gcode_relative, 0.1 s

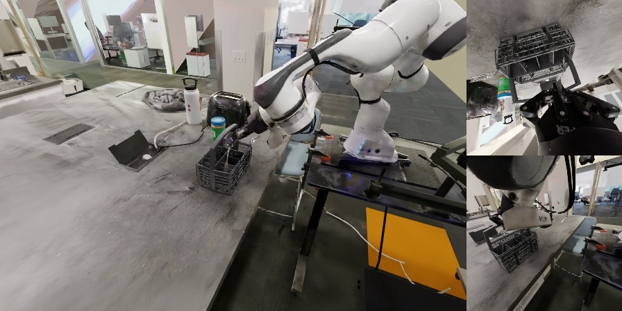R 487 405 206, 74 7 -67, 14 96 25, 11. Camera 200 1035 625, 33 -75 -57, -92 -40 -1

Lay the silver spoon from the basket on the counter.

G91 G1 X-0.4 Y-1.1 Z15.7 A0.0 B0.0 C0.0 S0.3
